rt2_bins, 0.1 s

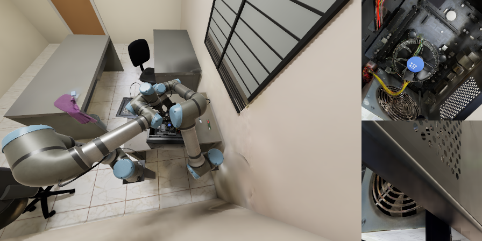R 464 -83 203, -52 -57 -63, 78 -62 -9, 26. L 394 48 335, 11 -18 -98, 85 53 0, 12. Camera -110 5 1075, 48 -12 -87, -13 -99 6

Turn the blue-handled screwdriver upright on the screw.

0 128 128 128 128 128 128 159 128 128 128 128 128 128 220
